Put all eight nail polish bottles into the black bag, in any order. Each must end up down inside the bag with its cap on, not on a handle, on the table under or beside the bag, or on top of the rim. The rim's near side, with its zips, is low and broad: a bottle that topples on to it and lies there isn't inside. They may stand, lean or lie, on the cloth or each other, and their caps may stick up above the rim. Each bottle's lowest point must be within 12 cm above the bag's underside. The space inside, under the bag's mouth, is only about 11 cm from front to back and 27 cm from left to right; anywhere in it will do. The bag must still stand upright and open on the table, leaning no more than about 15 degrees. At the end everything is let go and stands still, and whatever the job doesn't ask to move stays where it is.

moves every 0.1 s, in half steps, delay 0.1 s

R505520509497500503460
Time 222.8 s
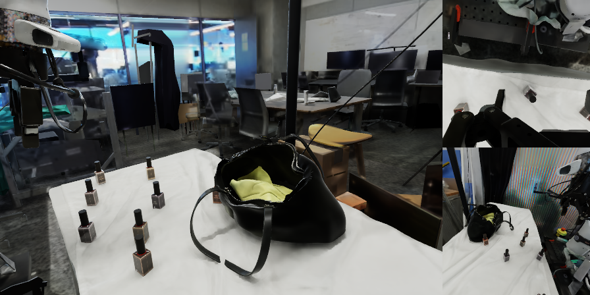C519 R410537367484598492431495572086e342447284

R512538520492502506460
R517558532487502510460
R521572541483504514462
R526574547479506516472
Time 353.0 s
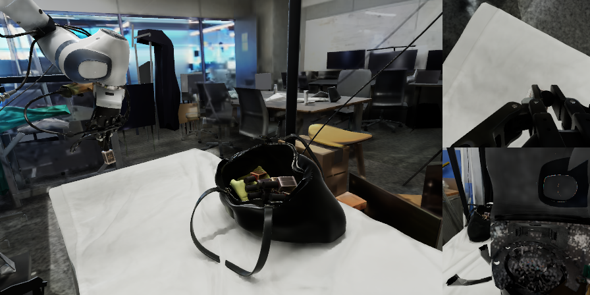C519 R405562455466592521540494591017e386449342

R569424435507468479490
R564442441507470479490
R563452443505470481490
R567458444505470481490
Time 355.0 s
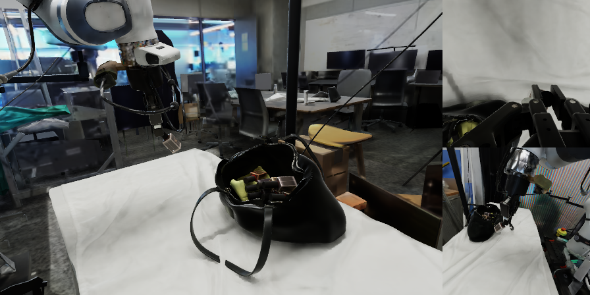C519 R460546415505598518470485594017e381441319

R579506449506468474490
R579506449506468474490
R582506448505468475490
R582506448505470475490
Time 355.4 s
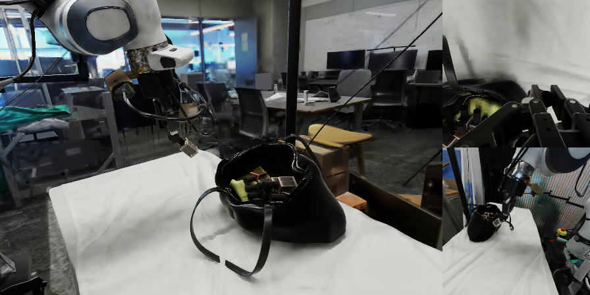C519 R473548406514597521455487588017e382441317

R583506450506470477490
R584508452506472477490
R584510455505472478490
R587514458505474478490
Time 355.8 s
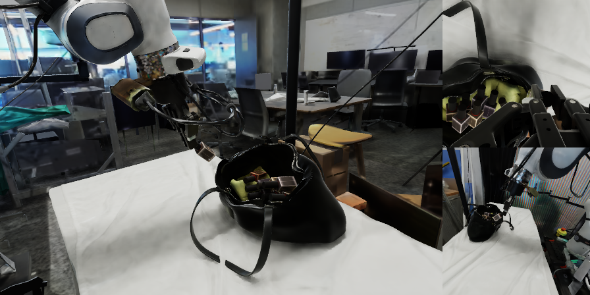C519 R484549397521595524443491582017e383441316

R590516460507474479490
R596518468505476481490
R603518473504476480490
R609518494504478480490
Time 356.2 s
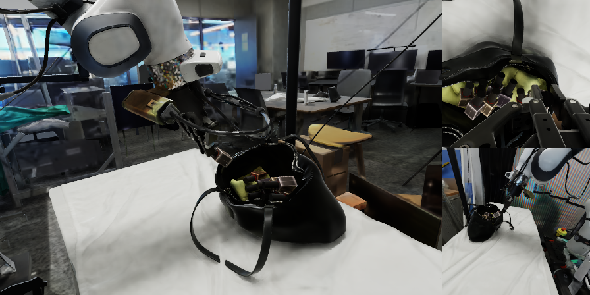C519 R493551390525593528435494576017e386442317

R614518516503480481490
R610520542503484484490
R605520558500488487490
R583516553500492490490
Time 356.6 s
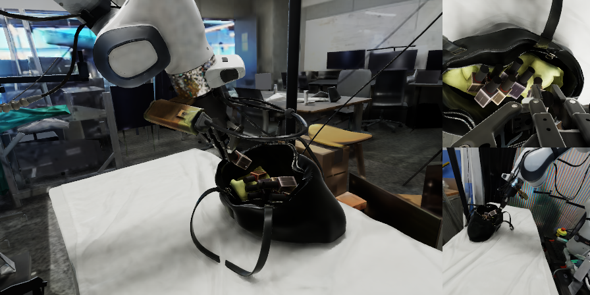C519 R505554389528591532429498570017e393444323

R573520553502494491490
R564522548504494493490
R558520546504494493490
R555518540502496494490
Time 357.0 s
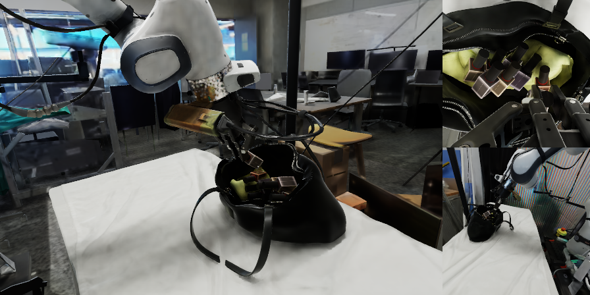C519 R512556395529590531428499569017e399448328

R547512531504496495490
R542514524504496495490
R535514521504496495490
R533516520504496495490
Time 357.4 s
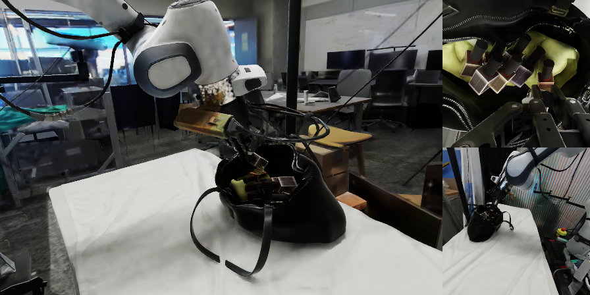C519 R516559398530590531427500569017e403451332

R532516518504496495490
R533516520504496495490
R533516520505496494490
R532512518505496494490
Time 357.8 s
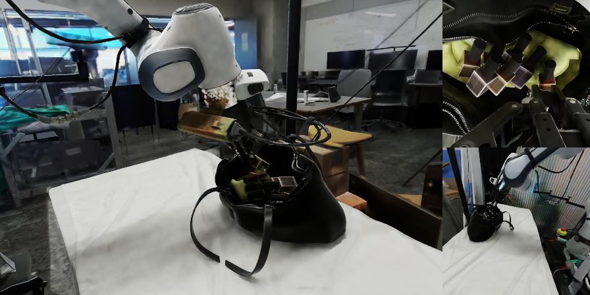C519 R517561400529591531427500569017e405452333

R528510516505496494490
R527504512504496495490
R525502510504496495490
R524500509504496495490
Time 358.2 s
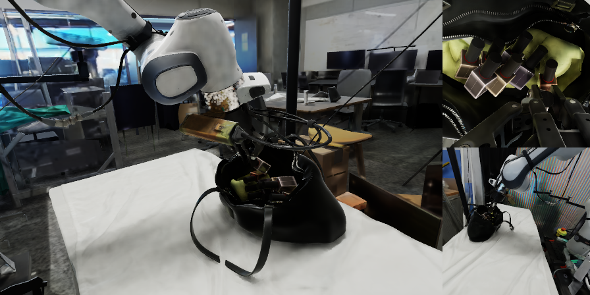C519 R518563401529590531427500569017e406453334

R522500508504496495490
R521502507504498495490
R515502504
R507502504
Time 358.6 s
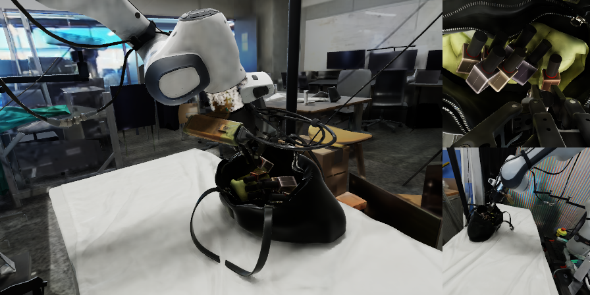C519 R520563401530589533427500568017e407454334

hold
hold
R497498500
hold
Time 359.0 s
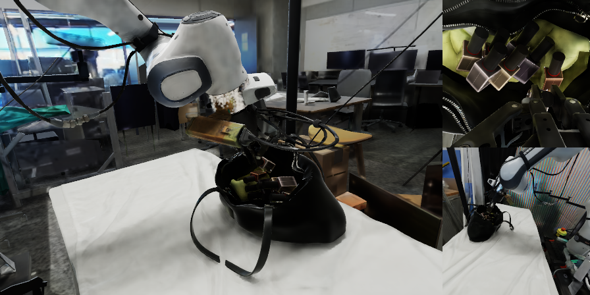C519 R521563402531589533426500568017e408454335

R497498497
R497498497
R497498497
R497498497
R497498497
R497498497
R497498497
R497498497
R497498497
R497498497
R496498499
R497498497
R496498499
R497500497
R496500499500500500519
R496502499500500500519
R497502500500500500519
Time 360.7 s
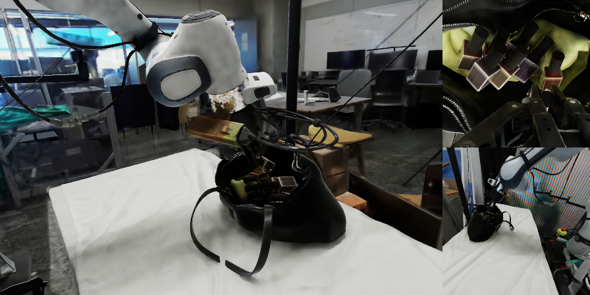C519 R521563402531589533427500568021e408454335

R498502499500500500512
hold
hold
hold
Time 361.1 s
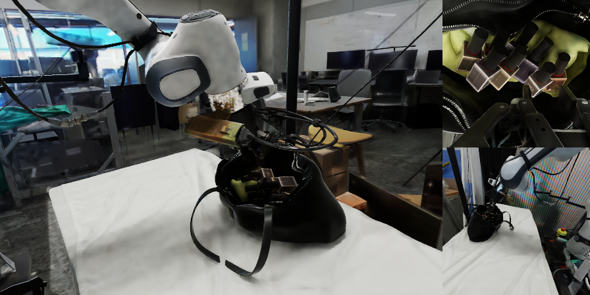C519 R520563402531589533427500568036e408454334

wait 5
R494480495
R487462487
R476430475
R467408462497502503500
R460400451492514509500
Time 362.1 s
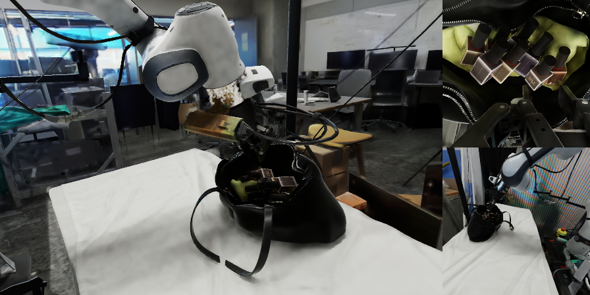C519 R520558401532588534427501568036e405452332

R457402446489526514500
R461412444486536517500
R467424446486538517500
R477440450487534515500
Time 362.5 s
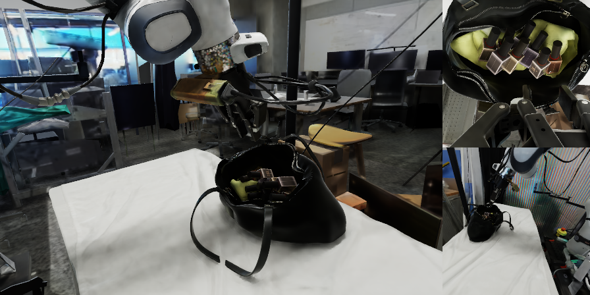C519 R516543394531591527434500575036e397446326

R487452453490528512500
R495470465491520508500
R501484477492514506500
R503494487493508505500
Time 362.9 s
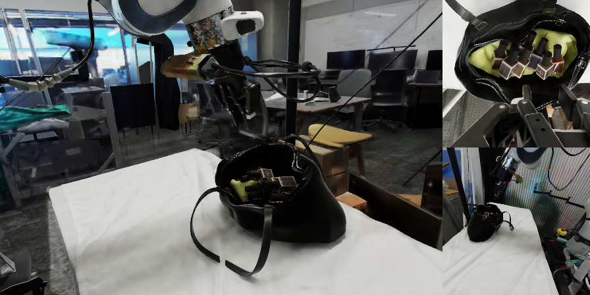C519 R514536389530593522443499582036e393444322

R504498493493506502500
R505498494493506502500
R506498492493504502500
R507498495496504502500
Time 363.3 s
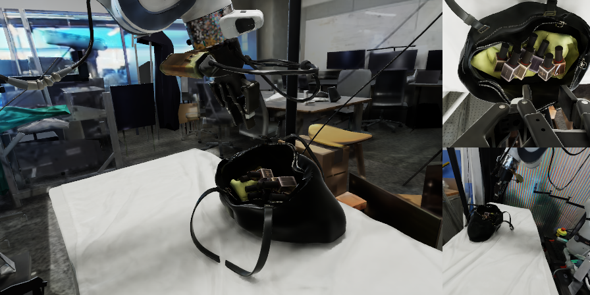C519 R513536388529593520445499583036e393444321

R508498496
R507500498
R504504501
R503506503
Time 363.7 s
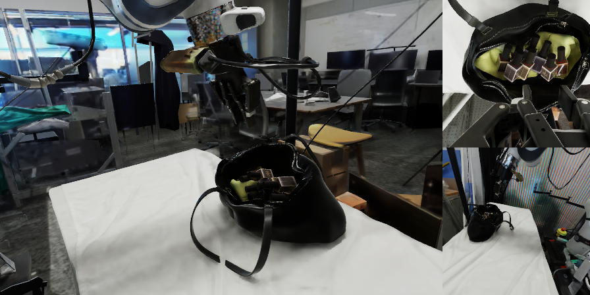C519 R514535387529594519446500584036e393444321

R503504503
R503502503
hold
hold
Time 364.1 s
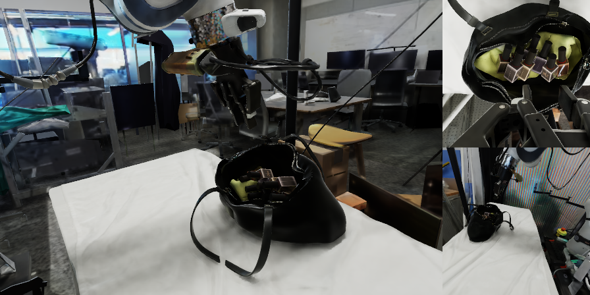C519 R514535387529594518446500584036e393444322

hold
hold
hold
hold
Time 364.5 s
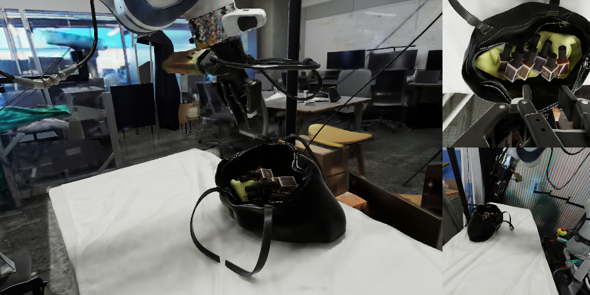C519 R514535387529594518446500584036e393444322

hold
hold
hold
hold
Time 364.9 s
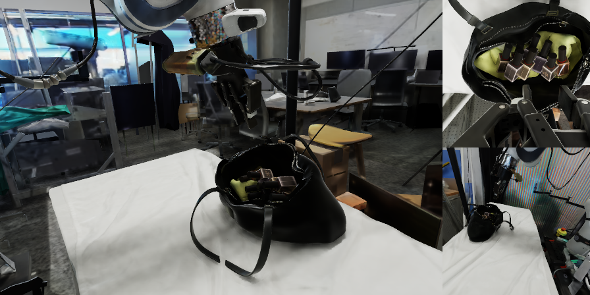C519 R514535387529594518446500584036e393444322

hold
hold
hold
hold
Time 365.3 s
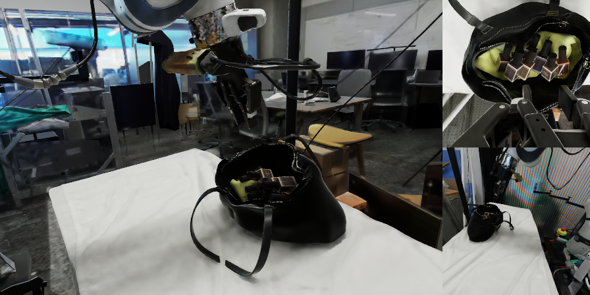C519 R514535387529594518446500584036e393444322

done
